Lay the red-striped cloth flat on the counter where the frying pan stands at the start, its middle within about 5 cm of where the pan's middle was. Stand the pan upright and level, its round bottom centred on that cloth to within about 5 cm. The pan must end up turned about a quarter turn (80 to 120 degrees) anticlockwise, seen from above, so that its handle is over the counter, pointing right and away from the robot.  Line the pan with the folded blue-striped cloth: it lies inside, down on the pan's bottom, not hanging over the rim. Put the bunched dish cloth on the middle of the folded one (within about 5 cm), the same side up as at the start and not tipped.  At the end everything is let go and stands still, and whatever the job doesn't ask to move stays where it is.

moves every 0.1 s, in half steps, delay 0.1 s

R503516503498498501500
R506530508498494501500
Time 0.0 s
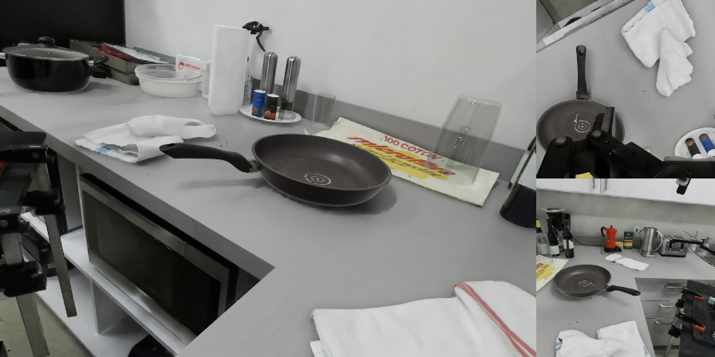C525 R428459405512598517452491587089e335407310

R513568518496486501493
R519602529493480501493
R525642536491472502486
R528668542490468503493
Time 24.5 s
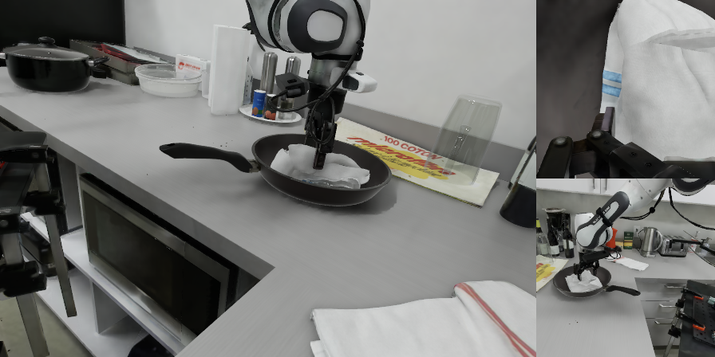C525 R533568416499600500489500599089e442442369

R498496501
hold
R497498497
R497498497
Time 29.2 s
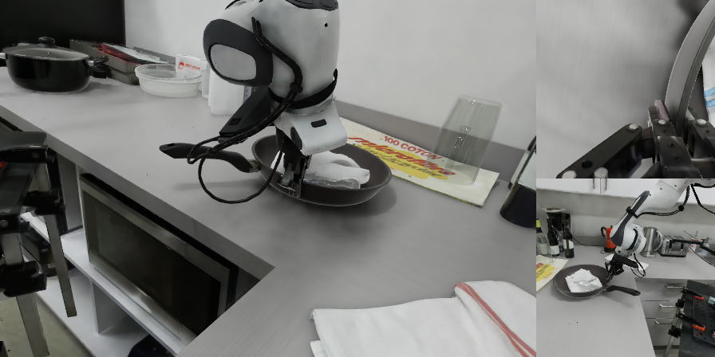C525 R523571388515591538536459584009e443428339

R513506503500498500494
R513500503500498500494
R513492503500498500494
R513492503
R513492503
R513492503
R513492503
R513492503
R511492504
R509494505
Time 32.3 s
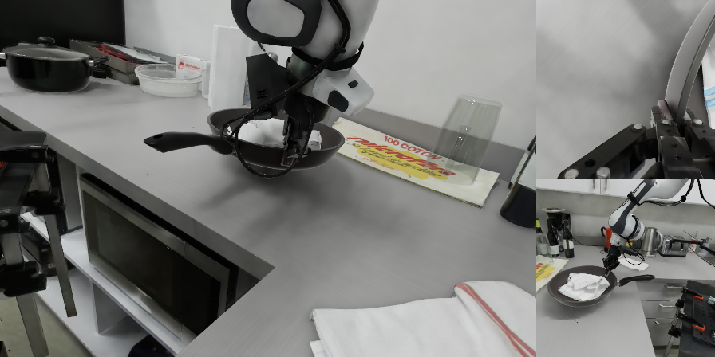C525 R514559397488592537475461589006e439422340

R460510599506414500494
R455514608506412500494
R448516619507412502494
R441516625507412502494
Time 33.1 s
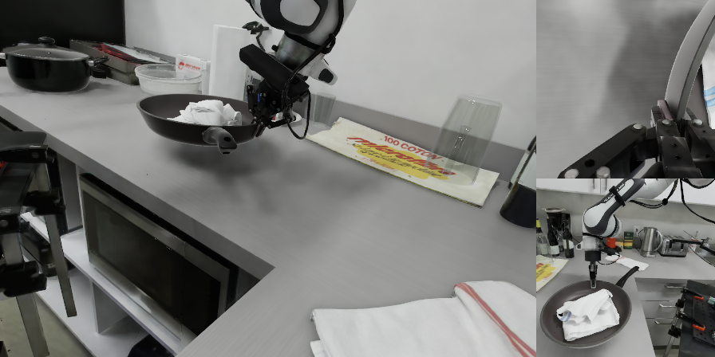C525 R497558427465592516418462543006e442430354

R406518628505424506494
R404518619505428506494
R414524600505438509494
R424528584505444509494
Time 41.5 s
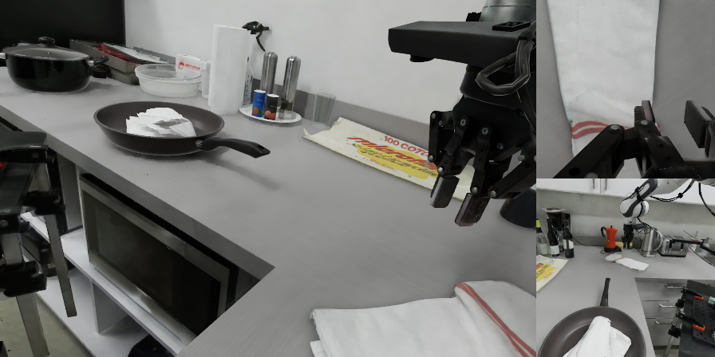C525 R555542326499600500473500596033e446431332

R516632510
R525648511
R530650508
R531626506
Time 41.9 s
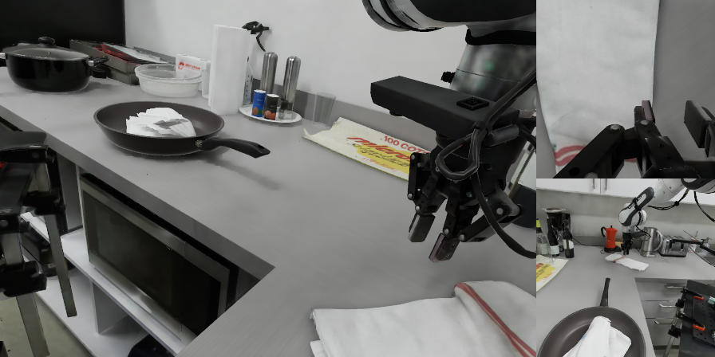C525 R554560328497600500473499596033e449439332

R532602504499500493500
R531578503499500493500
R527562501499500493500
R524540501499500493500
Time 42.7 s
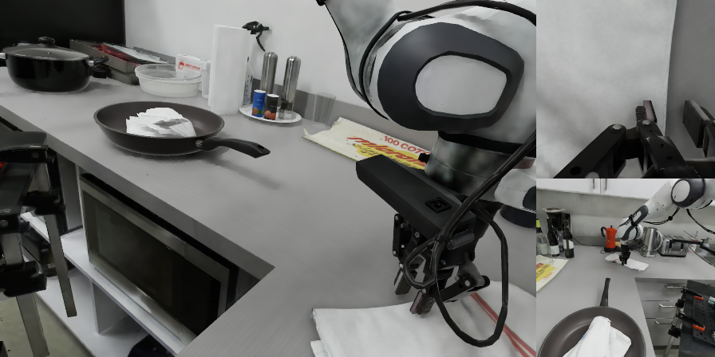C525 R558576328499600500472500596022e454452332

R506508500500500497479
R501506502500500500488
R498506501500500500491
R498504501500500500491
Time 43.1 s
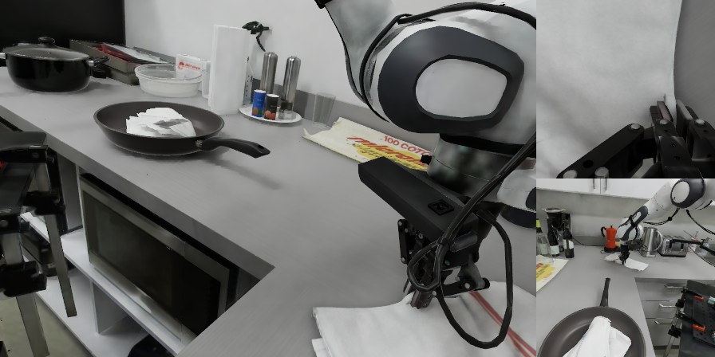C525 R559576328500600500472500596009e455452332

R498504501500500500491
R498504501
R498504501
R498504501
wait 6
R493490516500504500491
R487478532500506500491
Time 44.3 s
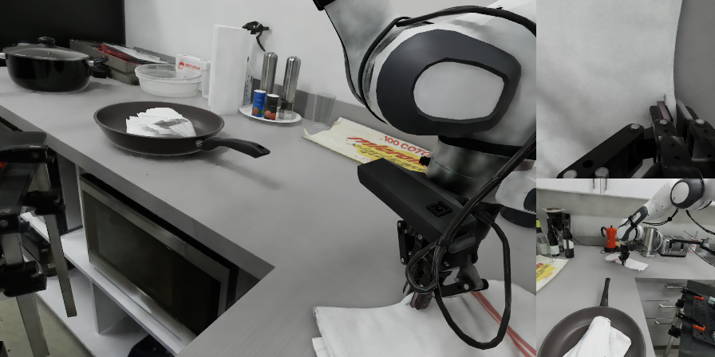C525 R559577329500600500473500596009e455452333

R479466556500512500491
R469454575501516502491
R454448598501518502491
R445444612498522501491
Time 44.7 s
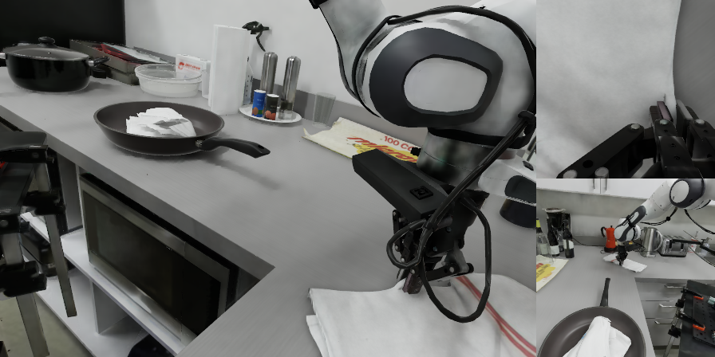C525 R558576337500600501478500598009e454451336

R435448625498524501491
R429452633498526501491
R424458637498526501491
R426462635498528501491
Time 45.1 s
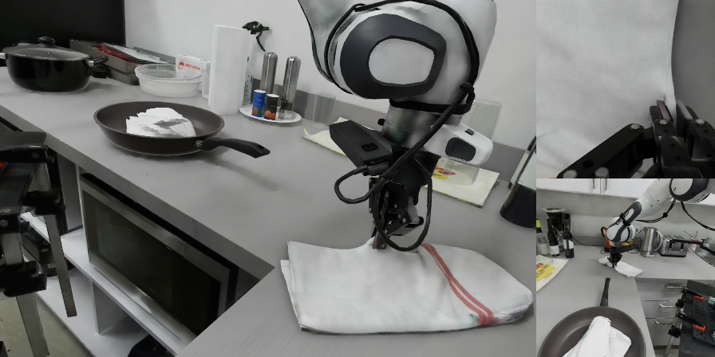C525 R551574361500600501491499600009e451445347

R427464634498528501491
R429466633498528501491
R431466633498524501491
R433466632500518500491
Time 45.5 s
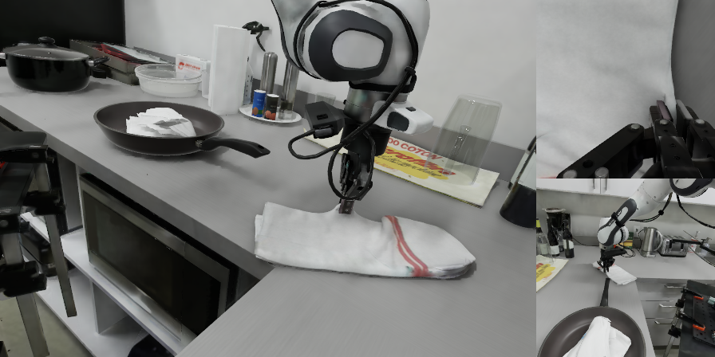C525 R542573384499600500505500600009e447442358

R434468633500512500491
R436470632500506500491
R439476627
R444480623
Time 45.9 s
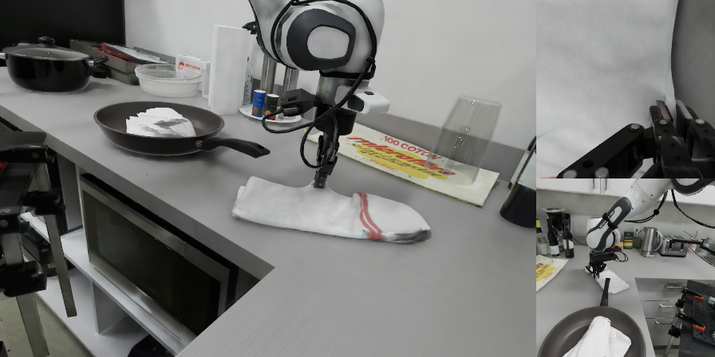C525 R534573406500600500509500600009e443442368

R452490611
R461498603
R475502579
R485504560
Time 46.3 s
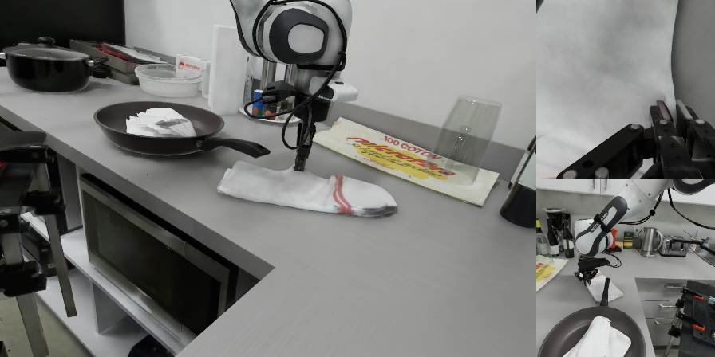C525 R526574423500600501510499600009e439443374

R497498531
R505492512
R508486501
R506482498
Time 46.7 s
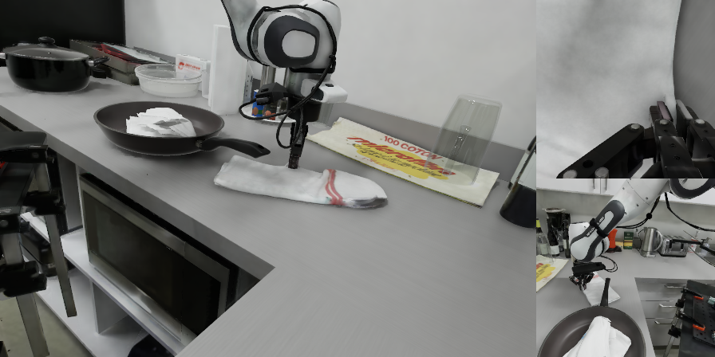C525 R525576427500600501510499600009e439445377

R506482498
R502484496
R498486494
R496490495
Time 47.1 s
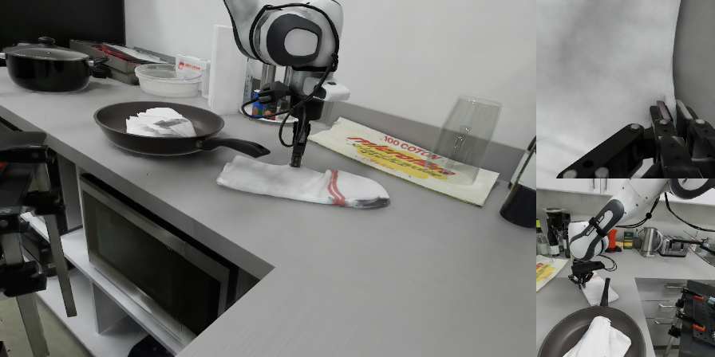C525 R526575428501600501510499599009e439446377

R495492497
R495494497
R493496498
R494496500
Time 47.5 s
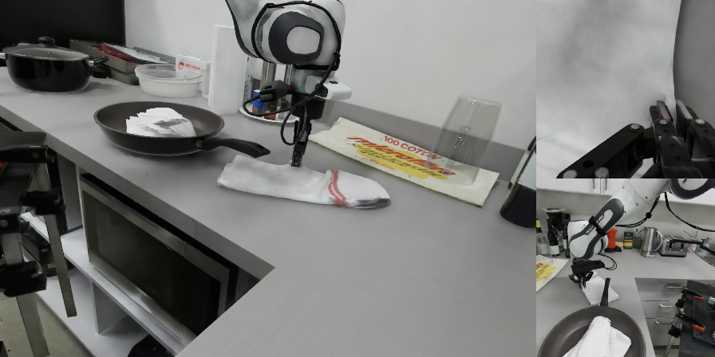C525 R526575427500600500510500600009e439446377

R494496500
R494496500
R496498498
R496500498
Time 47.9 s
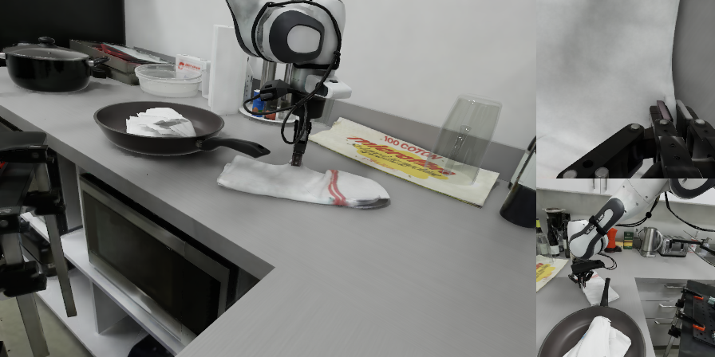C525 R526574427500600500510500600009e439445377

R496500498
R496500498
hold
hold
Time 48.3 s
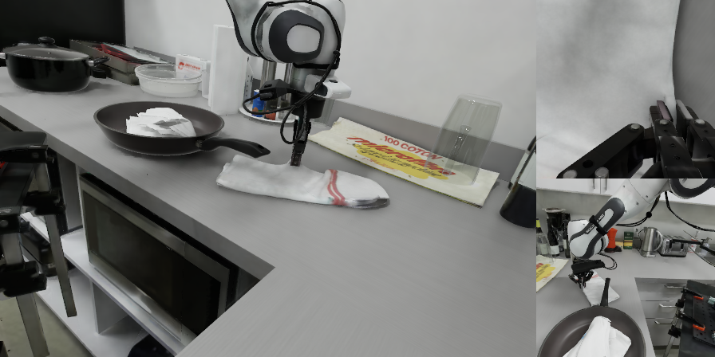C525 R525574427499600500510500600009e439445376

hold
hold
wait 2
R511504519
R519506539
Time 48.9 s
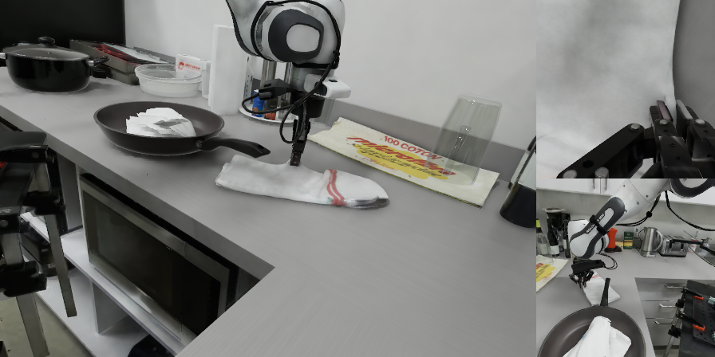C525 R525574427499600500510500600009e439445376

R527510553
R531514562
R528520549
R525524533
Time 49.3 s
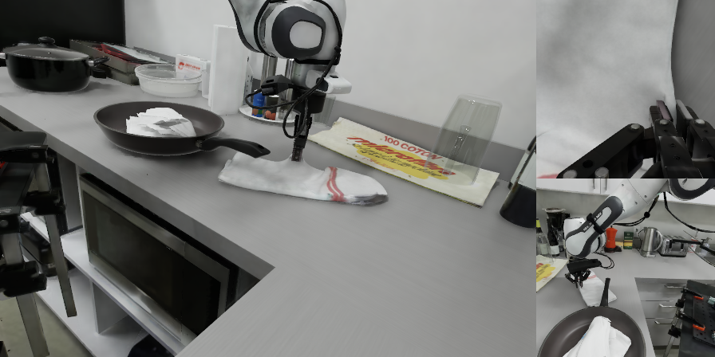C525 R526572432499600501510499599009e439447377

R520524520497500500522
R517520511497500500522
R516518510497500500522
R513516510499500498513
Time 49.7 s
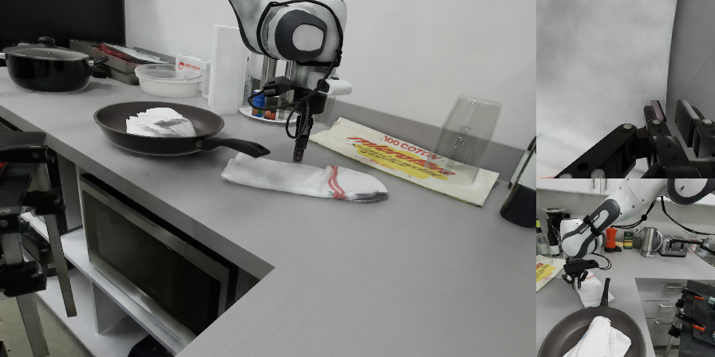C525 R527574435499600501510499599023e440450378

R515512508
R515506508
R512498505
R508494504
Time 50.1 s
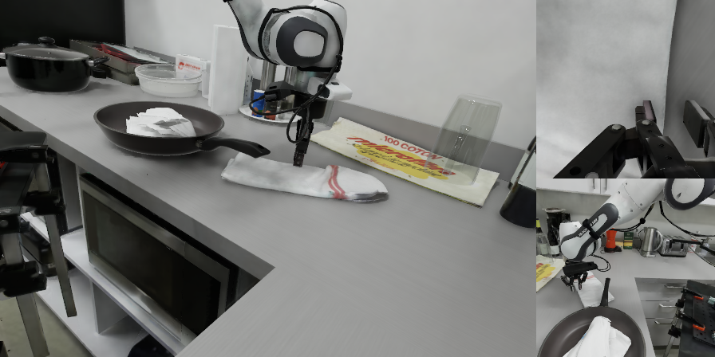C525 R528576435499600500510500599032e440453379

R504494502
R498496501
R496498498
R496500498
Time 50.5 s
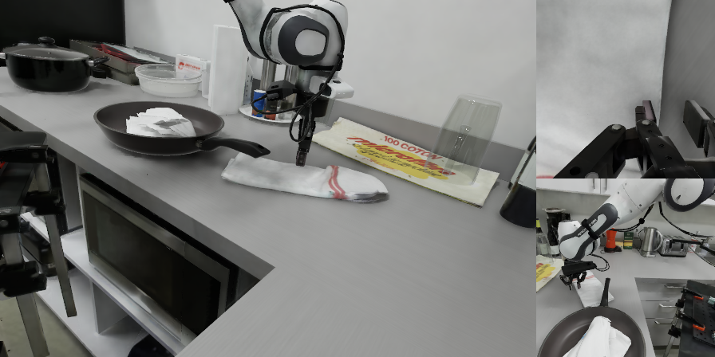C525 R530575436500600500510500599032e440454379

R495500497
R495500497
R496500498
R496500498
R496500498
R496500498
R496498498
hold
R498496501
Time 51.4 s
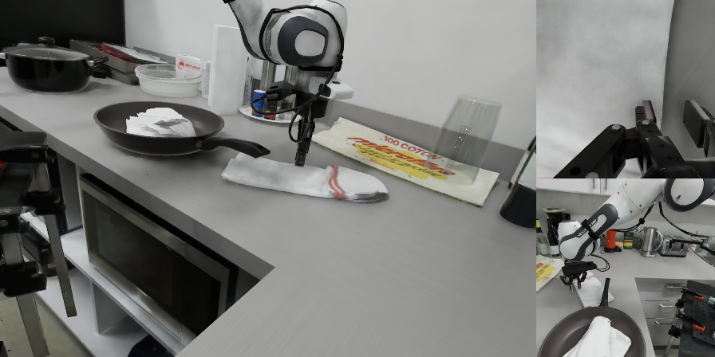C525 R529576436500600500510500599032e440453379

R500476500
R500456500
R496414498
R489380496
R443374482505490503500
R399382467512482505500
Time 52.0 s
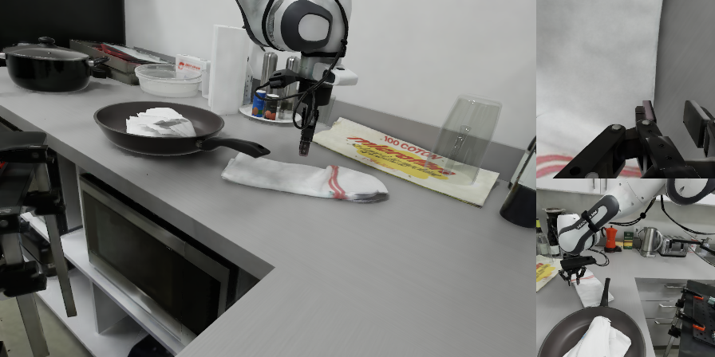C525 R530566436501600501510499599032e438447378

R350414451519472507500
R320440444526464507500
R300464433531462506500
R283484418529460507500
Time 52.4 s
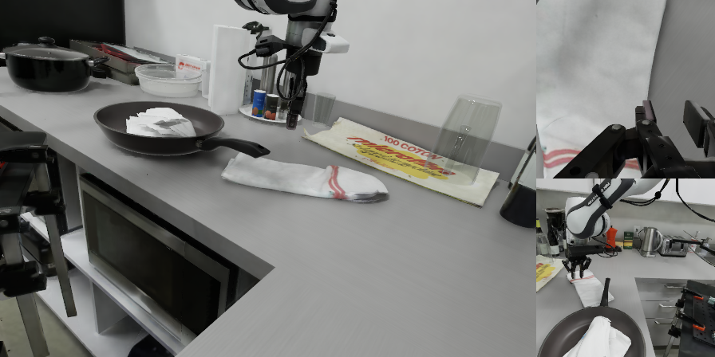C525 R517552435499599510500490599032e431428371

R273506406528460508500
R273514403526460507500
R293512412528460502500
R319502424529462497500
